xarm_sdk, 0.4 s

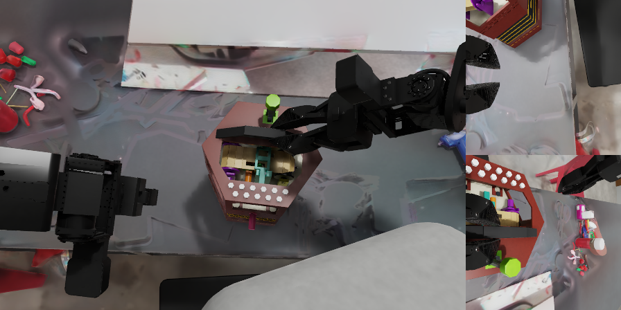R 395 -31 272, 12 74 -66, 99 -17 -1, 18. L 310 214 224, 20 -5 -98, 17 99 -1, 18. Camera 151 56 914, 31 -2 -95, -5 -100 0
right.set_servo_cartesian([395.3, -30.7, 272.4, -179.1, -48.8, 79.6])
right.set_gripper_position(167)
left.set_servo_cartesian([309.9, 214.0, 224.2, -179.4, 11.8, 170.2])
left.set_gripper_position(167)

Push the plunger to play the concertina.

right.set_servo_cartesian([396.6, -28.6, 289.5, -179.6, -49.7, 80.2])
right.set_gripper_position(0)
left.set_gripper_position(163)
